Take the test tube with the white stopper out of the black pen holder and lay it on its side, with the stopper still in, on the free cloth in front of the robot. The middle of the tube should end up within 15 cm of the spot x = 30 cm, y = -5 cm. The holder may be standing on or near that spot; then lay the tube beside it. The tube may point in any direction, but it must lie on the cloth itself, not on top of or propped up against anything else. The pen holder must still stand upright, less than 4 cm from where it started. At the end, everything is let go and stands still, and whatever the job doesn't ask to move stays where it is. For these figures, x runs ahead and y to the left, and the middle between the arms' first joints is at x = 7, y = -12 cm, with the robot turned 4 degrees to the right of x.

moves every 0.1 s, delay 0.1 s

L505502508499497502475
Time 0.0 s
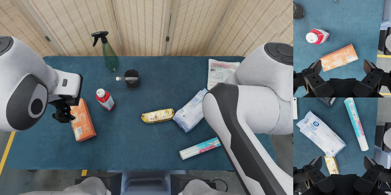C567 R561644294497600497495497400085e557557178 L433639299501600502499502400085e432558179

L510504517499494503475
L517508528497491505476
L521512537495488507491
L524517543494487507500
L524520547493486508500
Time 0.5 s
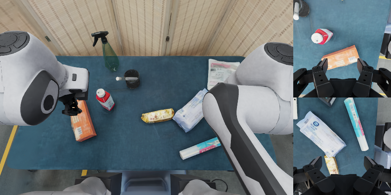C567 R561644294497600497495497400085e557557178 L439639306496600503509503400060e434556186

L522522549492486508500
L519521549492486508500
L518521549493486508500
L518520549494486508500
L518521547494486508500
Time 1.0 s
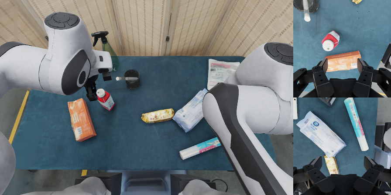C567 R561644294497600497495497400085e557557178 L448645320487599496526499403060e437550209

L519521546494486508500
L519521545493486508500
L519521544493486508500
L520522544493486508500
L520523544493486508500
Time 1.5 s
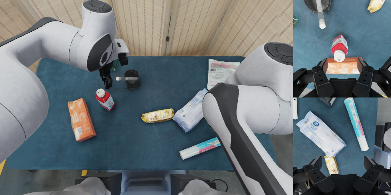C567 R561644294497600497495497400085e557557178 L456651334480597489542498409060e438551232

L521524544493486508500
L522525544493487508500
L524526544494487508500
L524526543494487509500
L518520532495491507500
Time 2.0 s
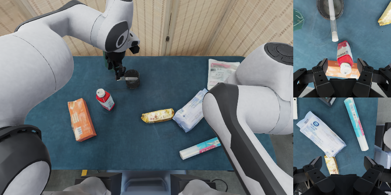C567 R561644294497600497495497400085e557557178 L464658348475595480557498418060e440558253

L516519530495492506500
L513516527496492506500
L510513524497493506500
L509512522497493506500
L509512520497494506500
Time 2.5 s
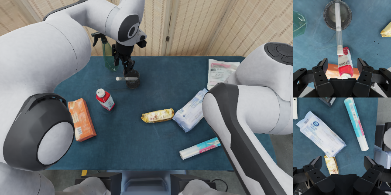C567 R561644294497600497495497400085e557557178 L469663356473593474564498423060e442567267

L508512518498495505500
L506511516498496505500
L505511514498497504500
L504510513498497504500
L504509512498497504500
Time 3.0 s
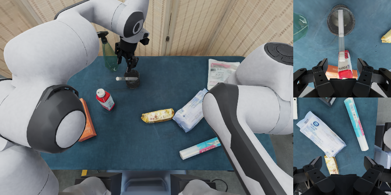C567 R561644294497600497495497400085e557557178 L472666360472592472568498426060e445572273

L504509512498497505500
L504508511498497505500
L503507509499498504500
L502507507499498503500
L500506505499499503500
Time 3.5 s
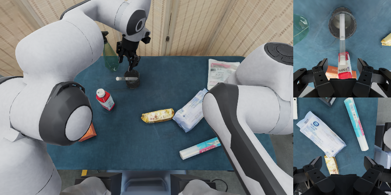C567 R561644294497600497495497400085e557557178 L473667362471591470570498428060e446575276

L499504504499499503500
L499504503499499503500
L500504504
L501504503
L501503502
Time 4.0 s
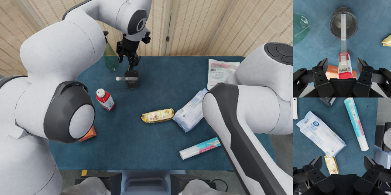C567 R561644294497600497495497400085e557557178 L473668363470590469570500429060e447577277

hold
hold
L499498499
L499498499
L499498499
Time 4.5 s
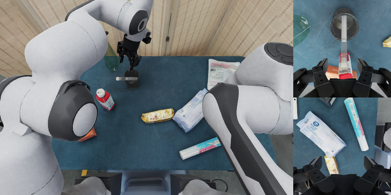C567 R561644294497600497495497400085e557557178 L473668364469590469571500429060e447578278

L499498498
L499498498
L499499498
L499499498
L499499498
L499499498
L499499498
L499499498
L499499498
L499499498
L499499498
L499500498
L499501498
L499501498
hold
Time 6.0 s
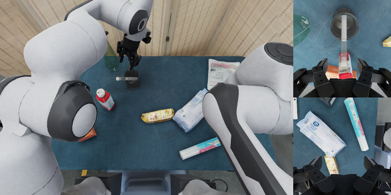C567 R561644294497600497495497400085e557557178 L473668363469590469570500429060e447578278

hold
hold
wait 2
L500511498
L499522495500501500500
L496534491
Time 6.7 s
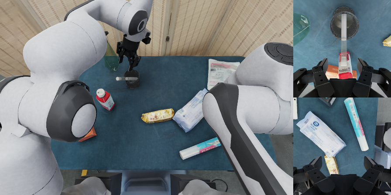C567 R561644294497600497495497400085e557557178 L472670362469590469570500429060e447577277

L494542488
L491543488500501500500
L489540488
L490531491
L492524494
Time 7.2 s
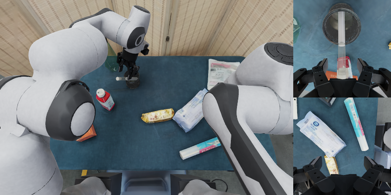C567 R561644294497600497495497400085e557557178 L469685357469590468569498428060e446578278

L495516497
L497511499
L498506501
L499503502
L500501503
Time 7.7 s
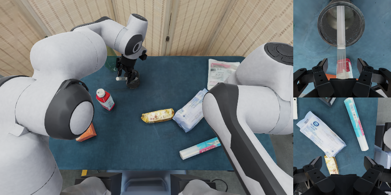C567 R561644294497600497495497400085e557557178 L468689356469590468569498428060e445578278

L500500503
L500500502
hold
L501500500501500500460
L501501500500500500460
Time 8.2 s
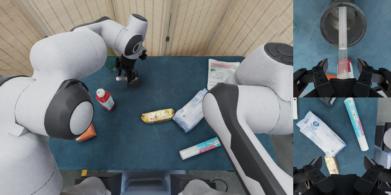C567 R561644294497600497495497400085e557557178 L468689357469590469569499428060e445577278

L501500500500500500460
L501500500500500500460
L501500500500500500472
L501500500500500500481
L501500500500500500483
